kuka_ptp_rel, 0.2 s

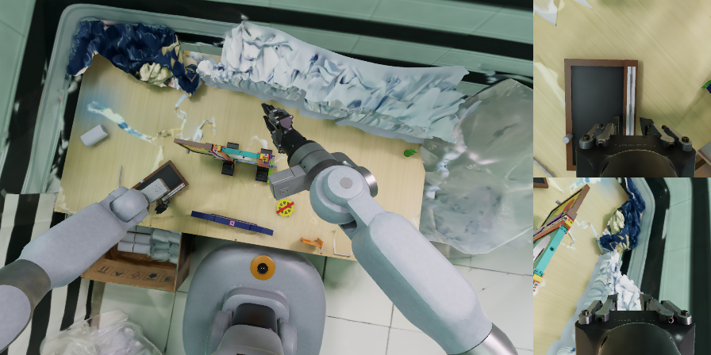R joints -118 -67 79 89 50 -9 -16, 664 53 358, 60 51 -62, 60 23 77, 32. L joints 116 60 -27 -103 -104 21 10, 407 378 29, 6 7 -100, -70 -71 -9, 32. Camera 473 15 987, 6 2 -100, 15 -99 -1

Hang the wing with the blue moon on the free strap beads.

R: GRIP(31.8)
L: PTP_REL {A1 0.24, A2 0.96, A3 0.56, A4 0.08, A5 -0.60, A6 -0.89, A7 0.13}
L: GRIP(0.0)
